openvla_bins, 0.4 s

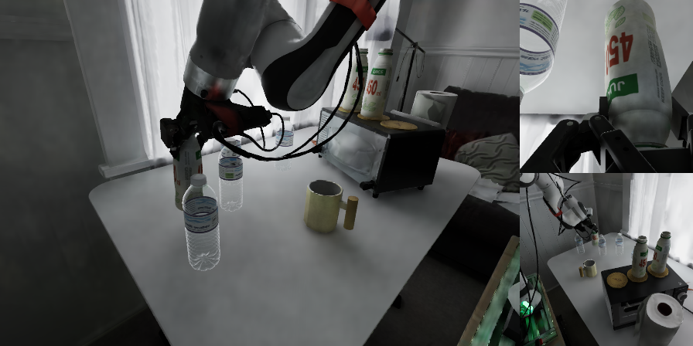R -163 -51 560, -42 60 69, -69 29 -67, 56. Camera 399, 3 -90 -44

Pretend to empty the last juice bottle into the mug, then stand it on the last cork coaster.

128 129 128 127 128 127 46
